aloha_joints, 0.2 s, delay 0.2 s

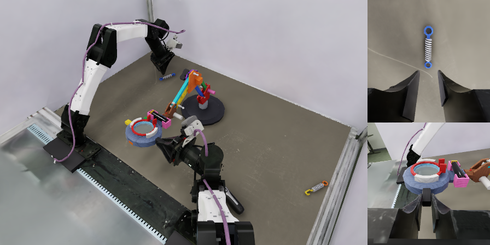R joints 36 45 0 55 -49 16, 104 -60 185, 6 99 12, 99 -4 -14, 16. L joints 3 138 124 -54 8 19, 528 314 61, 37 -12 -92, -31 -95 0, 35. Camera -230 -399 776, 54 42 -73, 60 -80 -1
[0.047, 2.402, 2.161, -0.941, 0.139, 0.333, 0.40, 0.633, 0.777, 0.005, 0.968, -0.864, 0.279, 0.19]

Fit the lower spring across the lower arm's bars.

[0.051, 2.414, 2.179, -0.918, 0.166, 0.357, 0.40, 0.633, 0.777, 0.005, 0.968, -0.864, 0.279, 0.00]
